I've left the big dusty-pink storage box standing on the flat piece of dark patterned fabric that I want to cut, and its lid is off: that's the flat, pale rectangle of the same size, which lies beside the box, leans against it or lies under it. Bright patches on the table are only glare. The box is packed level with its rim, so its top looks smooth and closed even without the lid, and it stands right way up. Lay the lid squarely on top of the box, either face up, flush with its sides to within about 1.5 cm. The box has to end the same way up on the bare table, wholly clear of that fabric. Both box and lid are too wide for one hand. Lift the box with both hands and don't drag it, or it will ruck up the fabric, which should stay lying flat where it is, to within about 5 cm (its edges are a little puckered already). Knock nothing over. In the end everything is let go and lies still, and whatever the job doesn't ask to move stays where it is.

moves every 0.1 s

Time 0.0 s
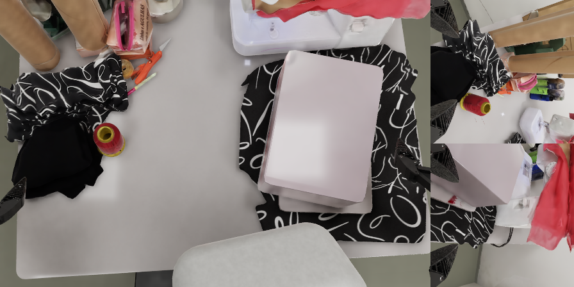C579 R594727301480558579597501524093e578717184 L403726286537557574589501455093e428708174

R498500500500497501500 L508500501499504499500
R497499500499494502500 L517499503499507499500
R497498499499490502500 L530499505498513498500
R496497500499487502500 L540499506497517497500e472490503
R497499499498486503500e532491503 L543500508496519497500e468489507
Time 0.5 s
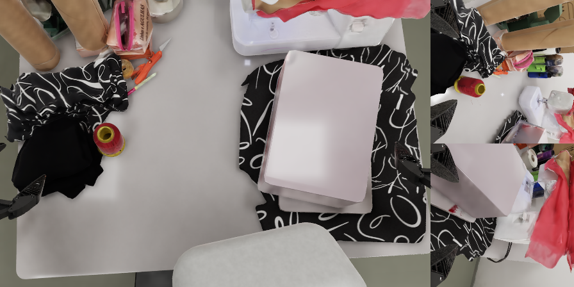C579 R591726300467558574592505538093e584716185 L414724288550557565580497440093e422707176

R496498500499485503500e533490504 L543502506496519497500
R498498499498485503500 L545500507497520497500
R496499498498485504500 L545499508497520497500
R496497500498485504500 L546498508496519497500
R496498500497486504500 L548498508495519496500
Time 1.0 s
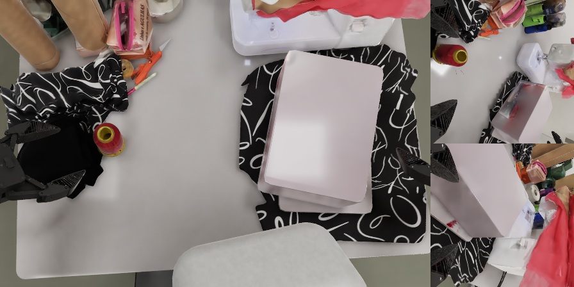C579 R588725300441557557575514564093e600710190 L439724292573557537552488416093e407704189

R494497500495487505500 L553498509493518496500
R492498499493488506500 L556498510491516496500e475493552
R491497500491491507500 L558497510488513497500e481494559
R491497500489494508500 L556499510486511498500
R491497500487497508500e524483521 L558497510485507498500
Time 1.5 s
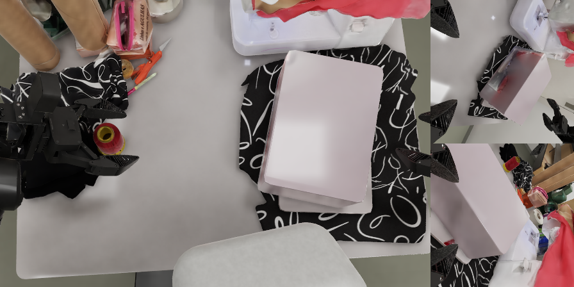C579 R584724299427556539562532572093e610706199 L464723296582556510532469411093e399702214

R491497500484499508500e524481521 L557497511483503498500
R494498500483502507500 L553495510482501498500
R493497501484504507500 L549496509482498499500
R493496500484506506500 L545496509483496500500
R493496500484507506500 L539497510481494502500e497467550
